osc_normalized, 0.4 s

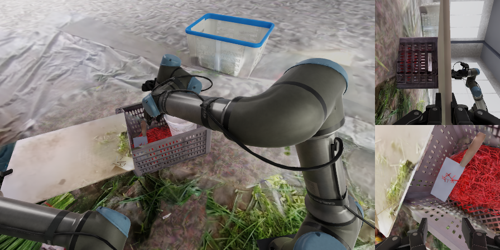R 599 125 333, -12 40 -91, 60 -70 -39, 53. L 460 774 265, 42 -91 0, 0 0 100, 14. Camera 15 7 966, 64 -5 -76, -13 -99 -4

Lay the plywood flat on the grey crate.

[-0.126, 0.286, 0.008, 0.501, 0.092, -0.500, -0.20, 0.000, 0.000, 0.000, 0.000, 0.000, 0.000, 0.99]
